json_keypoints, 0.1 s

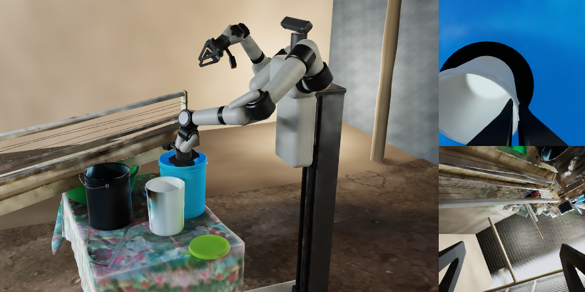R 283 -257 521, 80 4 -60, 28 86 43, 89. L 421 -31 140, -13 -34 -93, -90 -35 25, 4. Camera 880 1716 912, -30 -89 -34, -95 32 0
{"right": {"points": [187.0, -262.5, 593.1, 267.2, -304.2, 497.1, 298.0, -210.7, 544.2]}, "left": {"points": [436.9, 9.3, 251.5, 409.9, -35.3, 142.8, 432.0, -26.8, 136.6]}}

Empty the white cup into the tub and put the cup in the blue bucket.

{"left": {"points": [437.8, 10.2, 256.6, 403.6, -37.3, 149.9, 440.1, -23.2, 139.6]}}
